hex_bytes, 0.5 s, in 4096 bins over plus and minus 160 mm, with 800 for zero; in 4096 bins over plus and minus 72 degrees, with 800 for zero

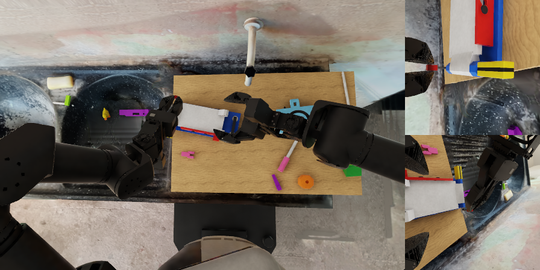R -19 743 152, -77 58 28, 34 0 94, 91. L -159 783 217, 16 68 71, -98 1 21, 10. Camera 890, -9 99 12, 100 9 0

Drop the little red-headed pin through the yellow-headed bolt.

8008008008008008000017F180080B800800800FFF
